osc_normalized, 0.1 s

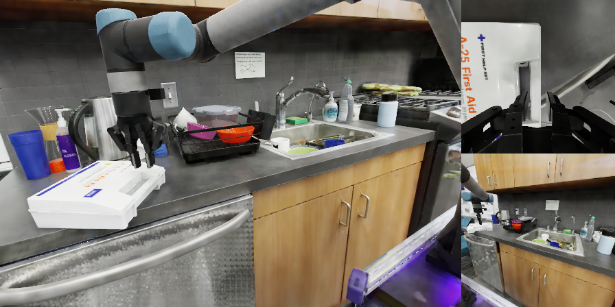R 487 498 106, 0 0 -100, -61 -79 0, 25. Camera -71 581 280, 82 -47 -31, -51 -86 -6

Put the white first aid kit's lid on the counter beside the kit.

[-0.001, 0.001, -0.039, 0.000, 0.000, 0.000, 0.42]
